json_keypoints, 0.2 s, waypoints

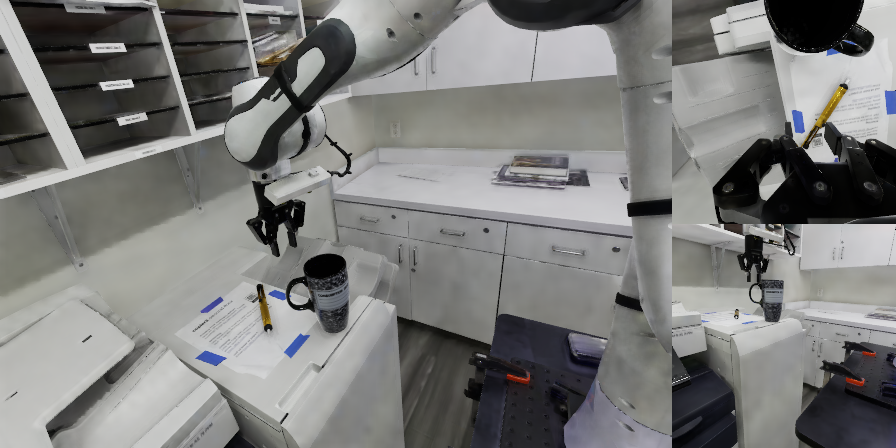R 621 -70 158, 2 1 -100, 27 96 1, 44. Camera 174 403 518, 48 -75 -45, -87 -48 -12
{"arm": {"points": [618.8, -70.7, 278.2, 611.9, -100.3, 157.8, 629.4, -38.8, 158.7]}}

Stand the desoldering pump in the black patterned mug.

{"arm": {"points": [665.8, -67.8, 258.4, 651.7, -96.8, 138.4, 680.0, -39.3, 138.3]}}
